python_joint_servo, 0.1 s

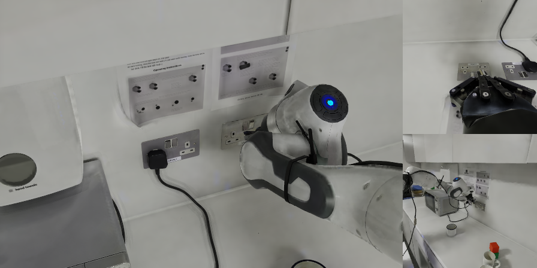R joints -4 15 -1 -102 11 158 -13, 782 -60 256, 66 2 -75, -2 100 1, 0. Camera 39 342 965, 72 -25 -64, -33 -94 0
arm.servo_j([-0.064, 0.269, -0.019, -1.773, 0.197, 2.756, -0.235])
arm.gripper.move(0.000)

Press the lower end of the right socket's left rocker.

arm.servo_j([-0.086, 0.356, 0.003, -1.662, 0.227, 2.784, -0.283])
